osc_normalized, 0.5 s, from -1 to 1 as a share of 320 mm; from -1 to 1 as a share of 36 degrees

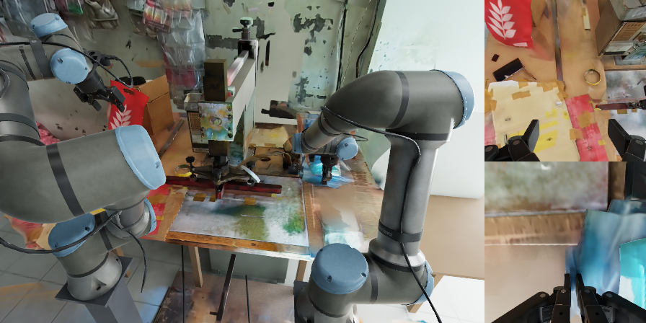R 559 -408 31, 7 0 -100, 100 -2 7, 10. L 374 406 397, 45 -2 -89, -2 -100 1, 88. Camera -392 -178 740, 82 13 -55, 15 -99 0

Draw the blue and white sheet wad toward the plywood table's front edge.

[-0.094, -0.005, 0.002, 0.011, 0.008, 0.011, 1.00, 0.000, 0.000, 0.000, 0.000, 0.000, 0.000, -1.00]
